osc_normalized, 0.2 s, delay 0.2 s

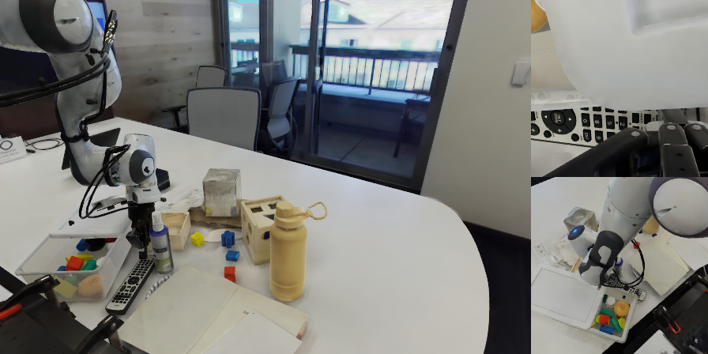R 474 146 37, -28 -12 -95, 89 33 -30, 0. Camera 7 -536 648, 78 45 -44, 50 -87 -1

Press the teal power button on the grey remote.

[-0.002, 0.001, -0.002, 0.000, 0.000, 0.000, 1.00]
